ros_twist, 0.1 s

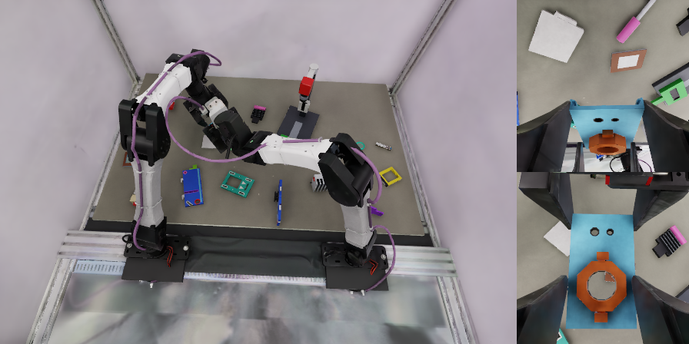R 362 117 142, 77 43 -47, 59 -77 26, 67. L 431 160 121, 15 -20 -97, 58 -77 26, 73. Camera -192 -1 869, 49 1 -87, 4 -100 2

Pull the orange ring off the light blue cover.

right_twist: {linear: {x: 0.017, y: -0.004, z: 0.009}, angular: {x: 0.04, y: -0.01, z: 0.02}}
right_gripper: {position: 0.066}
left_twist: {linear: {x: 0.000, y: 0.000, z: 0.000}, angular: {x: 0.00, y: 0.00, z: 0.00}}
left_gripper: {position: 0.059}
